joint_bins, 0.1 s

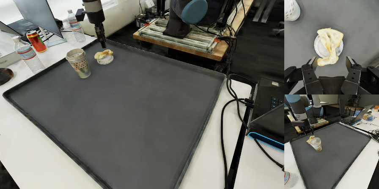R joints -225 -80 124 -134 -90 0, 415 -225 101, -1 1 -100, -71 -71 0, 60. Camera 874 370 454, -53 -43 -73, -57 82 -7

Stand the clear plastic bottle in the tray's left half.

128 128 128 128 128 128 180
